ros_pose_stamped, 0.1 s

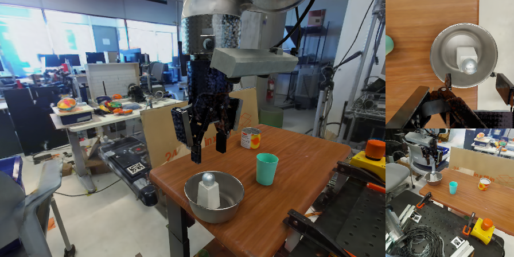R 486 228 127, 0 0 -100, -3 100 0, 59. Camera 250 435 291, 76 -55 -34, -59 -81 -2
pose: {position: {x: 0.4860, y: 0.2281, z: 0.1265}, orientation: {x: -0.017, y: 1.000, z: 0.001, w: 0.002}}
gripper: {position: 0.0594}

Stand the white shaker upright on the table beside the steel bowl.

pose: {position: {x: 0.4847, y: 0.2293, z: 0.0848}, orientation: {x: -0.017, y: 1.000, z: 0.001, w: -0.001}}
gripper: {position: 0.0589}
